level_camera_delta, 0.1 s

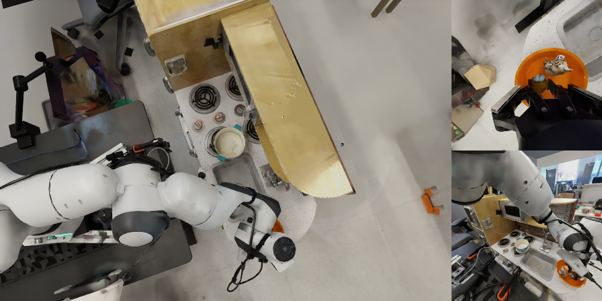R 135 1261 -136, -8 100 -4, 22 6 97, 42. Camera 1370, 0 99 17, 100 0 0

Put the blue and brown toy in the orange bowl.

R511513504499500497521
